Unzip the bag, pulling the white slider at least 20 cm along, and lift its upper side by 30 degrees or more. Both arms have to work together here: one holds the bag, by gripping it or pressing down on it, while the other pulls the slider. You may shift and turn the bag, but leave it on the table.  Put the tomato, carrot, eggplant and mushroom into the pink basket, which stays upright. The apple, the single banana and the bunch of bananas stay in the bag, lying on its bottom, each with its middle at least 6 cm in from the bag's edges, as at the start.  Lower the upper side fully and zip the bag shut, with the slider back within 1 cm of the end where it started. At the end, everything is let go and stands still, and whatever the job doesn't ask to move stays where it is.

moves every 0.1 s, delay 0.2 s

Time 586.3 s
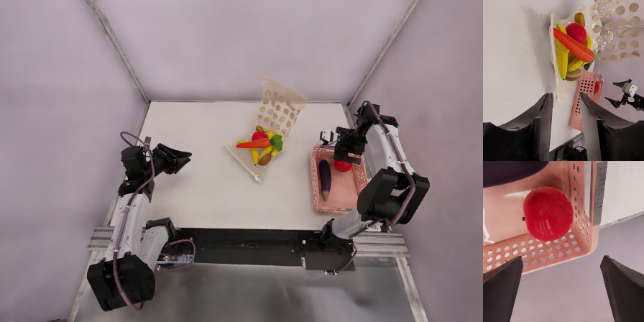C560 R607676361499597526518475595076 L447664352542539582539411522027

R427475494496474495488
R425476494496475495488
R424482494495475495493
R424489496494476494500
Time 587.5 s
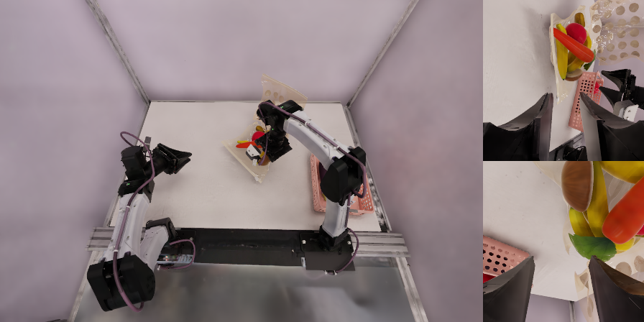C560 R532676364495600505440493579054 L447664352542539582539411522027

R501492495500504498500
R508486498501504499500
R506486499502504499500
R506486499502503499500
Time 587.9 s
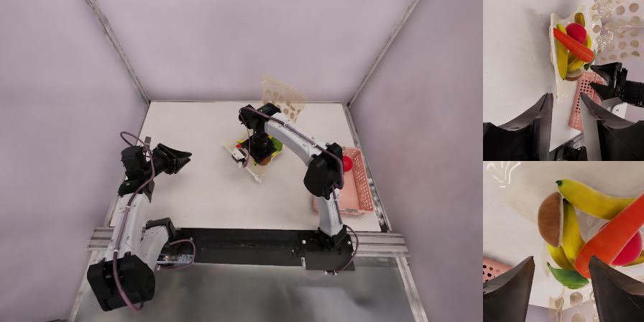C560 R522681364496600503437496577054 L447664352542539582539411522027

R504488499502503499500
R504491499
R502493499
R501495499
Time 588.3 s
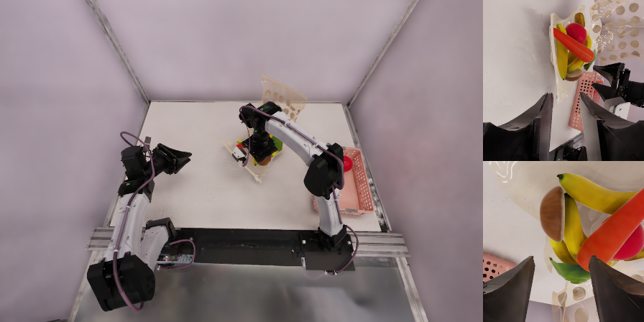C560 R523679364498600503439496579054 L447664352542539582539411522027

R500496500
R499497500
R499497500
R499497500
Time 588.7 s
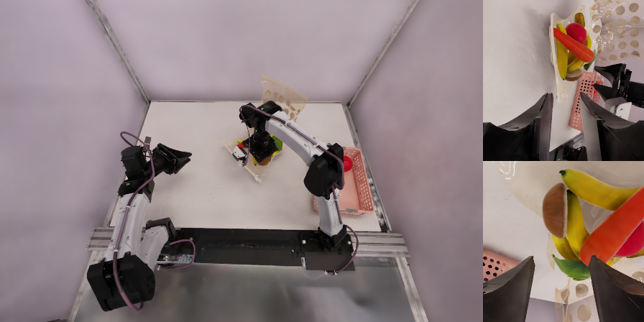C560 R523678364499600503440496580054 L447664352542539582539411522027

R499498500
hold
hold
hold
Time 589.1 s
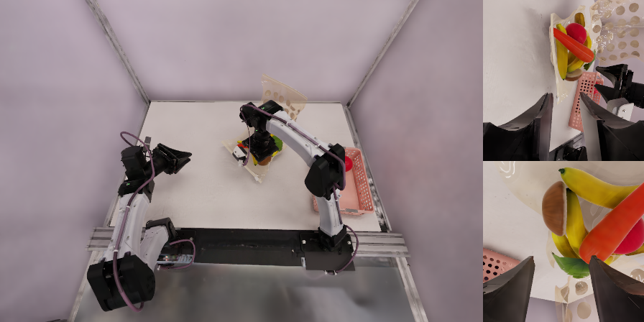C560 R523677364498600504440495580054 L447664352542539582539411522027

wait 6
R503514498500505501500
R507528496500511501500
R508538495499513501500
R505539499500513502500
R500536506502510503500
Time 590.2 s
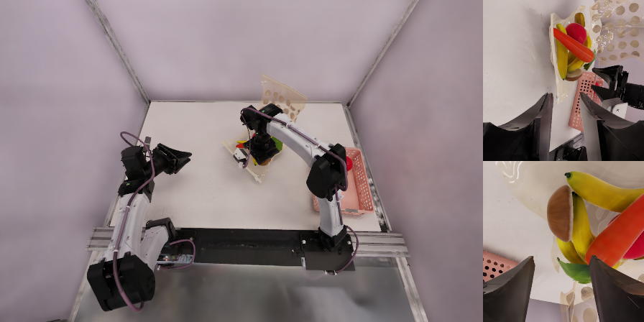C560 R525682362499600503442497582054 L447664352542539582539411522027

R498534508503507503500
R497527508503504503500
R497522507502503503500
R498514506502502502500
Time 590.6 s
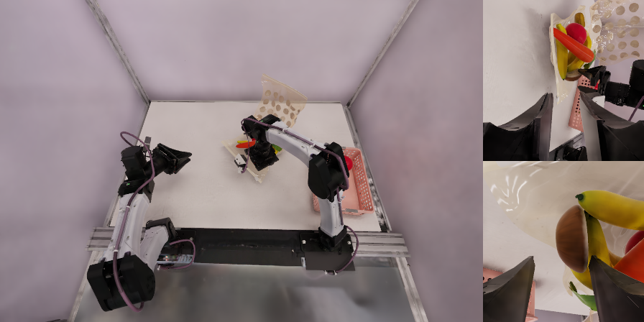C560 R526692361500600502449498586054 L447664352542539582539411522027

R499512505
R499511504
R499511504
R499511504500502501494
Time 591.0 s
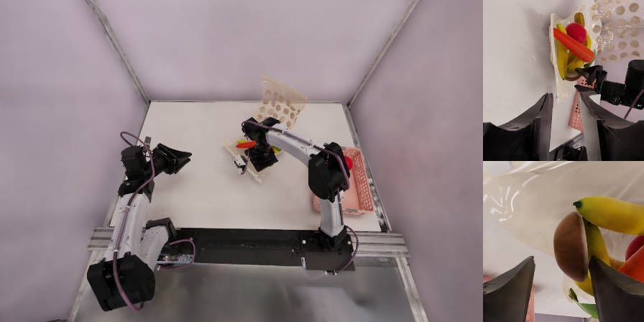C560 R526694362498600504449496586054 L447664352542539582539411522027

R499511504500502501494
R500511503500501501488
R501510501499501500488
R501510501498501500488
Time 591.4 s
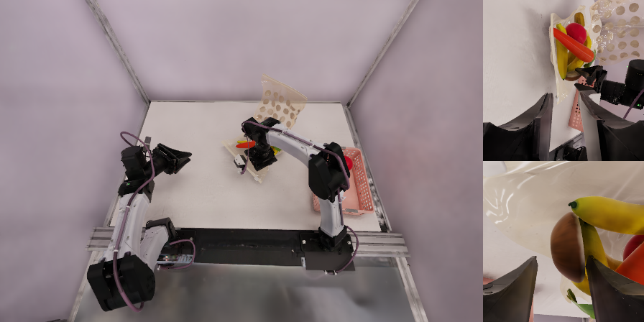C560 R526694362498600505450494586047 L447664352542539582539411522027

R503510499497501499488
R503510499497501499488
R502509499497501499488
R502508497497500499488
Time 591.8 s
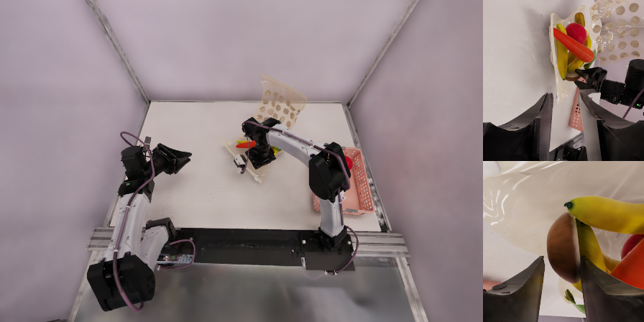C560 R525695363496600506451493587031 L447664352542539582539411522027

R502508497497500498488
R502507497497500498494
R502507497497500498494
R502501497497500498494
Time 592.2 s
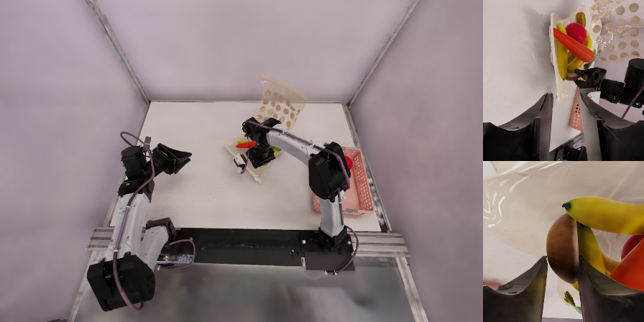C560 R525695363496600506451492587028 L447664352542539582539411522027

R502495497498500498504
R503480496
R503464495499500499500
R505449493
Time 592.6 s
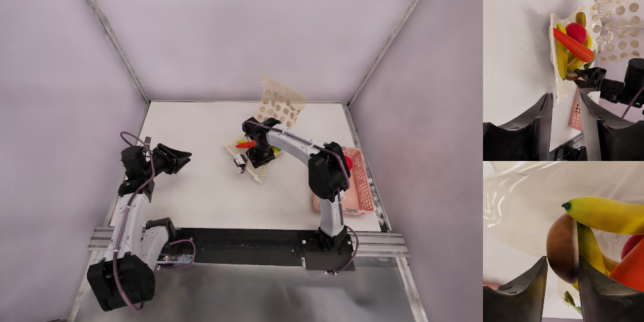C560 R525695363496600506451493587028 L447664352542539582539411522027

R505437492502500501500
R506432490
R508429488
R507441488
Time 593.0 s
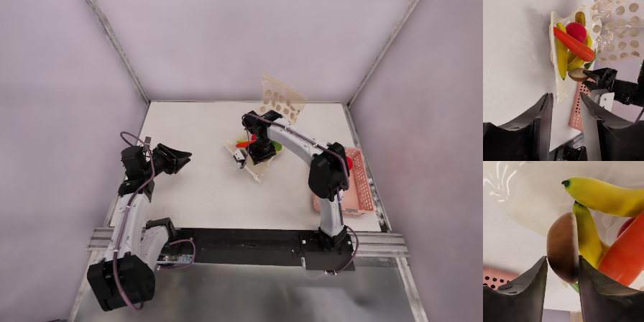C560 R525686364497600505451494587028 L447664352542539582539411522027

R508458487
R510478485
R508483488
R506482491
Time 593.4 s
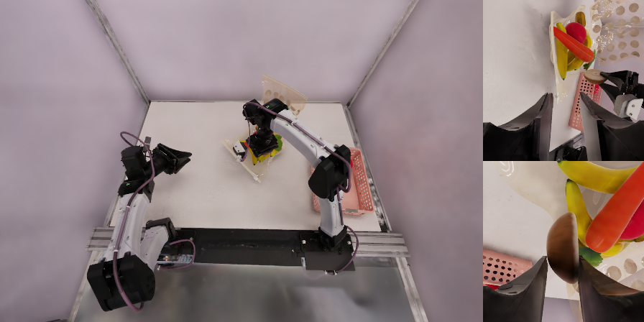C560 R525674363495600507451492587027 L447664352542539582539411522027

R504482494
R501483496504500502500
R500485499504500503500
R499491500503500502500
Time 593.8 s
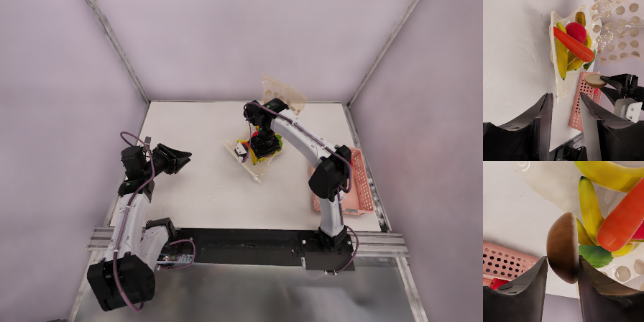C560 R527673361497600504451495587027 L447664352542539582539411522027

R498499501
R498505502
R498506502
R498506502
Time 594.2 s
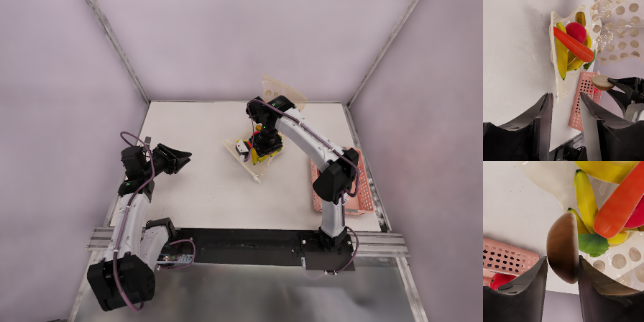C560 R528668360495600507451491587027 L447664352542539582539411522027

R498506502
R498506502
R499505503
R499505503
R499505502
R499503501
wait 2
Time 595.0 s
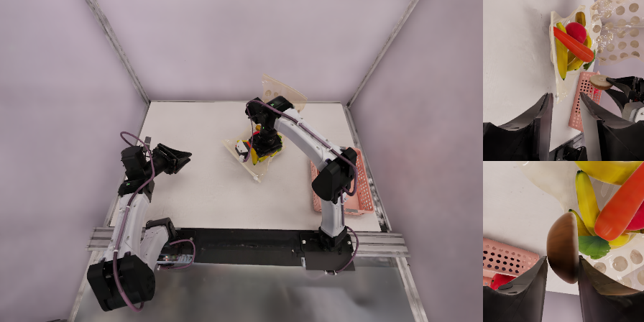C560 R528670361496600506451492587027 L447664352542539582539411522027

hold
R524494490
R548489480
R571484469501508501500
R583473467504515503500
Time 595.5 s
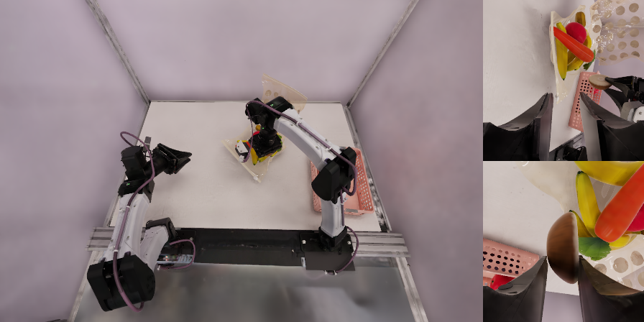C560 R529671360497600505452494587027 L447664352542539582539411522027

R581471467507521504500
R578480466505523503500
R578491464503525502500
R579496464501526501500
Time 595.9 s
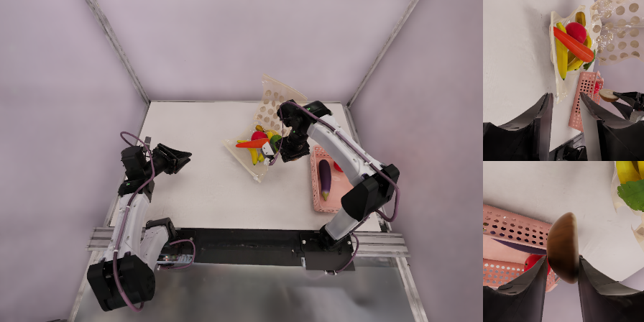C560 R554664351496600509466490594027 L447664352542539582539411522027

R579499462501526501500
R577500461501525501500
R571505461500524502500
R565509462500522502500
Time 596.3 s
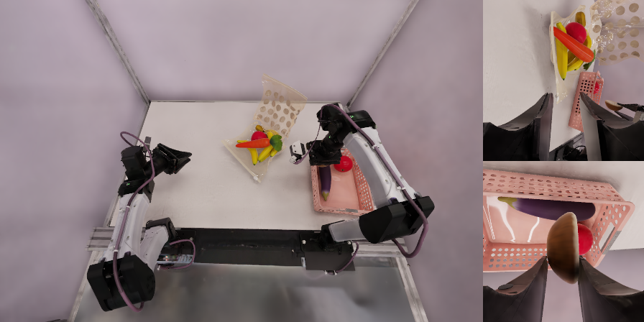C560 R579662342498599514496486599027 L447664352542539582539411522027

R552512467499519503500
R541514473500516503500
R528512481501511504500
R520511487502507503500
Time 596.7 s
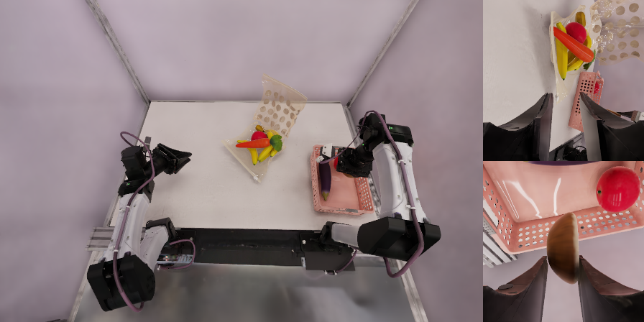C560 R602663331502599514526485595027 L447664352542539582539411522027

R509507493502502503500
R501505497502499502500
R497503499502498502500
R496503498501498502500
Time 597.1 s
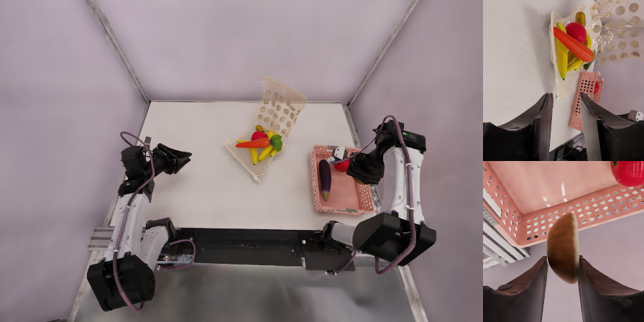C560 R610666327503599514536486592027 L447664352542539582539411522027

R496503498501498502500
R496503497501498502500
R496503497
R497501498
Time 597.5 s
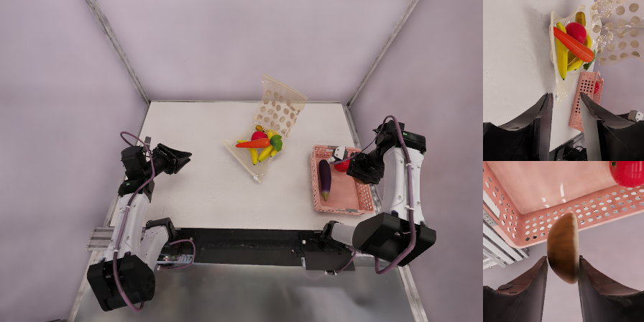C560 R610666327502599514536486592027 L447664352542539582539411522027

hold
hold
hold
hold
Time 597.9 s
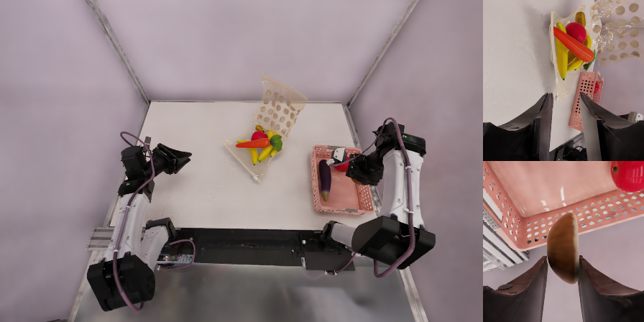C560 R609666326501599516535485593027 L447664352542539582539411522027

R500520500
R499540499
R499556498
R500558502
R502547509505500498500
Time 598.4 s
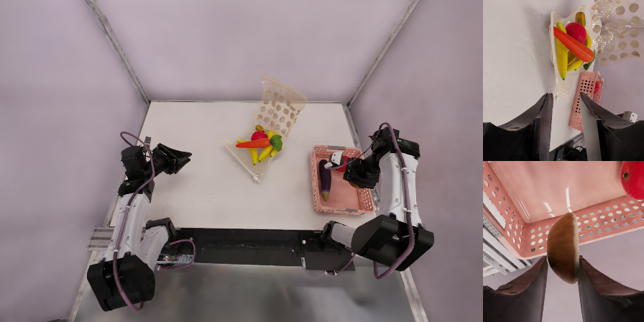C560 R608674324499599512535489593027 L447664352542539582539411522027

R504540512506500497500
R504527514506500497500
R504519512506500498500
R503509511505500498500
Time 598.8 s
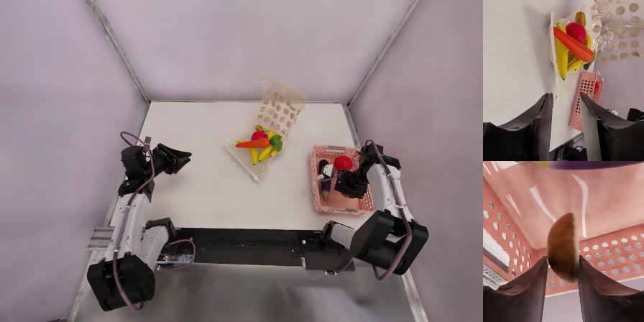C560 R607691322499599511535490593027 L447664352542539582539411522027

R502504508503500499500
R501501505502500499517
R500501503501500500517
R499501502500500500514
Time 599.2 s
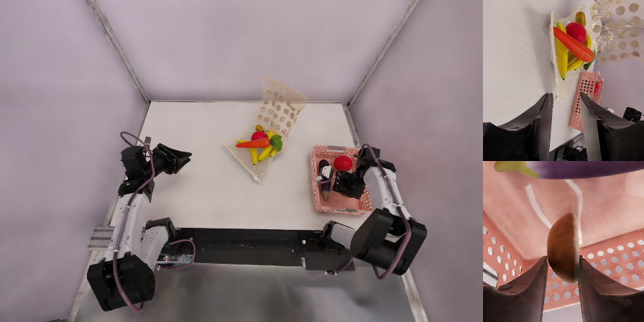C560 R608694325501599515535486593028 L447664352542539582539411522027

hold
hold
hold
hold
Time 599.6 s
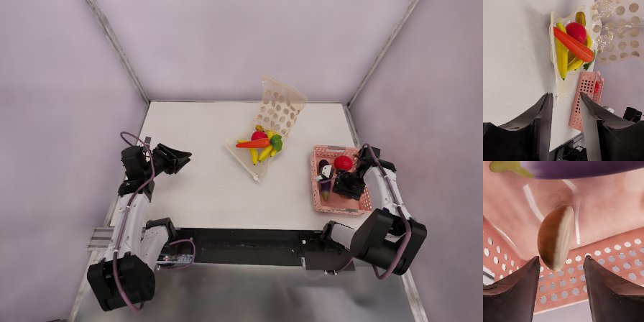C560 R608694325501599516535485593043 L447664352542539582539411522027

R500489499
R500478499
R500454500
R500432501
R498426499
R494431493497500501500
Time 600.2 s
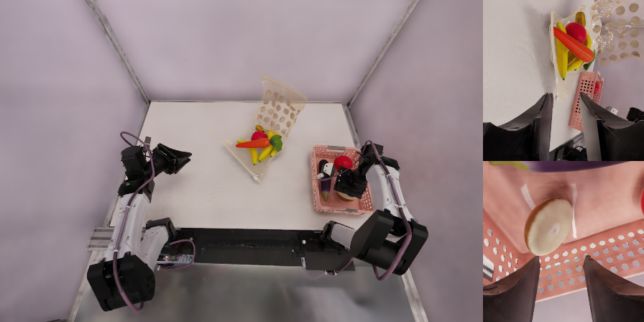C560 R609688327501598518535483592043 L447664352542539582539411522027

R485457491494499503500
R478476494494498505500
R469488502497496506518
R463490511500496506518
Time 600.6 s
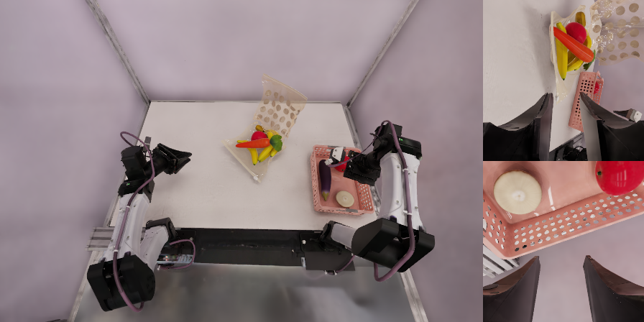C560 R608668330502598522533479592043 L447664352542539582539411522027

R454488524505495506514
R447487531507495507500
R439490538508496508500
R434491544510497508500
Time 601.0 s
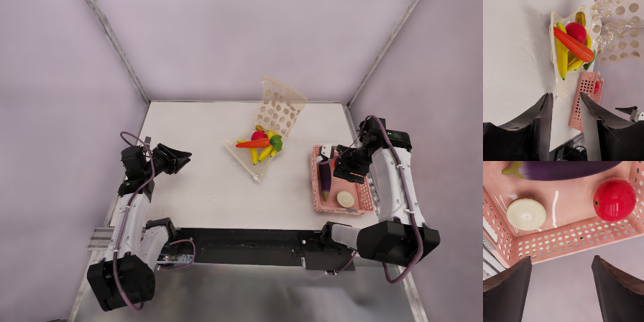C560 R596666334496598520525481595061 L447664352542539582539411522027

R431494549511498508500
R430495551512498508500
R430497553510501507500
R430498554509504505500
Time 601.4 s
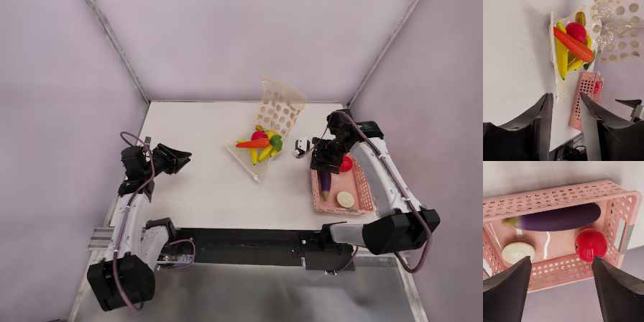C560 R575666344488596523516479596061 L447664352542539582539411522027

R430500555507506503500
R431501554507507502500
R433502553507507501500
R433503552507507501500
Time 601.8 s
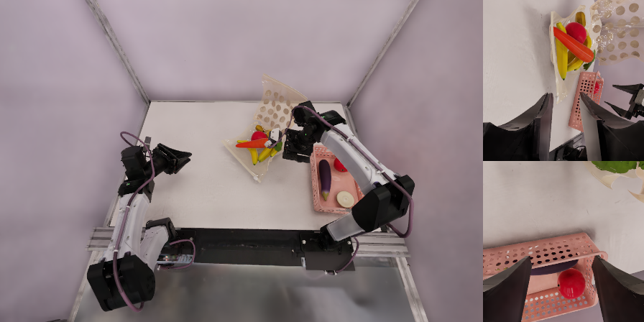C560 R552670357483595525514477596061 L447664352542539582539411522027

R433505551506506501500
R433507549506506501500
R456502534505505500500
R480498518503505500500
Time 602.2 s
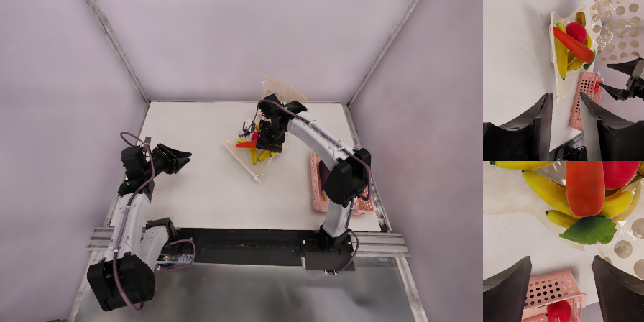C560 R529674372482595527515476596061 L447664352542539582539411522027

R501492504502505499500
R507486503503504499500
R506486505504504500500
R505486506504503500500
